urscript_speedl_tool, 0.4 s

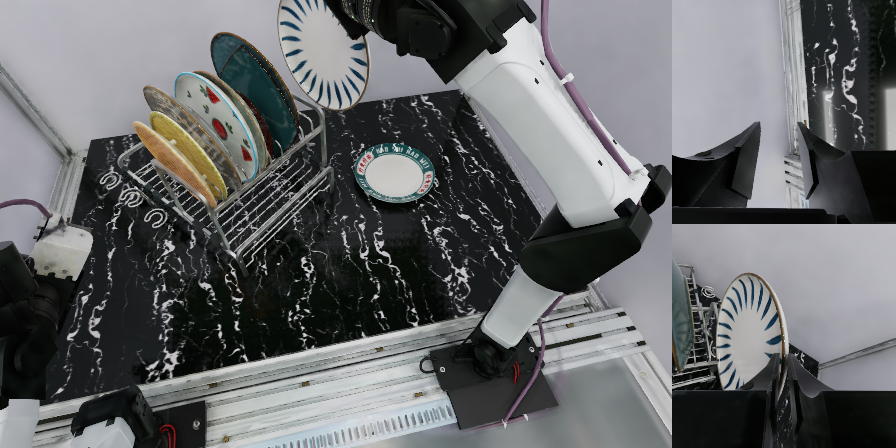R 11 236 535, -38 18 91, 72 -56 41, 5. L -463 516 216, -57 54 62, 73 67 8, 36. Camera 716, 0 82 57, 100 0 0

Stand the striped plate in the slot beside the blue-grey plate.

speedl(in_tool([0.023, -0.048, 0.100, 0.02, 0.00, -0.02]), a=5) # right
rq_move(255) # right
speedl(in_tool([0.000, 0.000, 0.000, 0.00, 0.00, 0.00]), a=5) # left
rq_move(151) # left
